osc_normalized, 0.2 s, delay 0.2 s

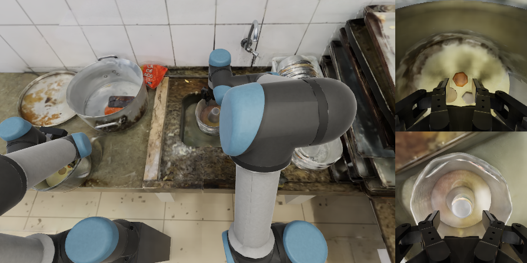R 564 -68 45, 0 1 -100, -43 -90 -1, 65. L 282 536 44, 0 0 -100, -14 -99 0, 36. Camera -29 -19 885, 48 3 -88, 2 -100 -2

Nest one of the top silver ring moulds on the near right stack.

[-0.001, -0.001, -0.057, 0.000, 0.000, 0.000, -0.53, -0.002, 0.000, 0.260, 0.000, 0.000, 0.000, 0.16]
